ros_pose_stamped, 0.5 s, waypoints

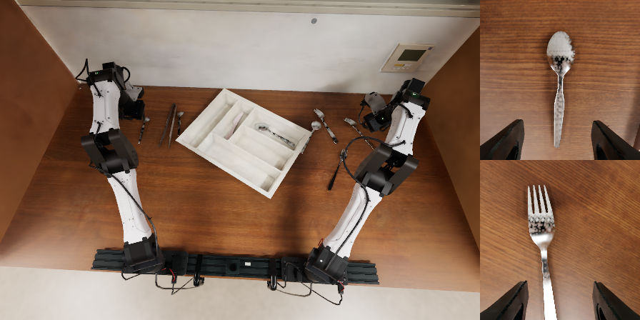R 537 -503 82, 41 1 -91, 47 -86 20, 44. L 515 418 79, 16 4 -99, -3 -100 -5, 47. Camera -29 -22 819, 45 2 -89, 5 -100 0
right_pose: {position: {x: 0.5371, y: -0.5027, z: 0.0819}, orientation: {x: 0.942, y: 0.259, z: 0.204, w: 0.052}}
right_gripper: {position: 0.0442}
left_pose: {position: {x: 0.5151, y: 0.4179, z: 0.0795}, orientation: {x: -0.996, y: 0.016, z: -0.081, w: 0.022}}
left_gripper: {position: 0.0468}

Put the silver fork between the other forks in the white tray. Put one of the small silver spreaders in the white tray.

right_pose: {position: {x: 0.5366, y: -0.5030, z: 0.0506}, orientation: {x: 0.941, y: 0.281, z: 0.182, w: 0.046}}
right_gripper: {position: 0.0446}
left_pose: {position: {x: 0.5140, y: 0.4177, z: 0.0409}, orientation: {x: -0.998, y: 0.039, z: -0.053, w: 0.011}}
left_gripper: {position: 0.0476}
